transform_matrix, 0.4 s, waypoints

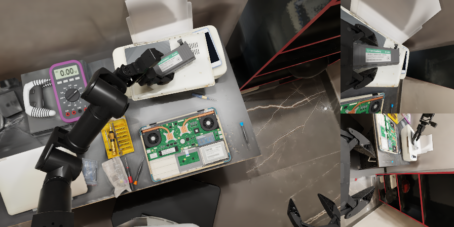R 268 -429 197, 74 35 -57, 40 -92 -5, 92. L 611 129 152, 56 -48 -67, -71 -70 -9, 74. Camera 287 20 1142, 14 5 -99, 25 -97 -2
right matrix: 0.539 0.397 0.743 0.268 0.185 -0.916 0.355 -0.429 0.822 -0.053 -0.567 0.197; gripper: 0.092
left matrix: 0.428 -0.710 0.559 0.611 -0.529 -0.699 -0.482 0.129 0.733 -0.089 -0.674 0.152; gripper: 0.074

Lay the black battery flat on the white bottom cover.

left matrix: 0.430 -0.710 0.558 0.612 -0.531 -0.699 -0.480 0.126 0.730 -0.090 -0.677 0.141; gripper: 0.057
